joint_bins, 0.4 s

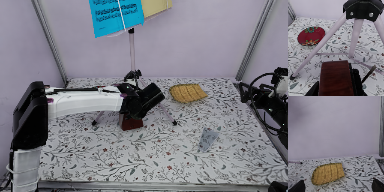R joints -5 50 25 26 -15 12, 335 -379 272, 98 18 1, 18 -96 -19, 91. L joints -58 116 96 -48 -58 -60, 356 94 180, 83 27 -48, 28 -96 -6, 46. Camera -177 10 653, 76 3 -65, 3 -100 -1

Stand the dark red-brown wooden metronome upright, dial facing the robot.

128 128 128 128 128 128 255 129 90 66 203 166 195 116
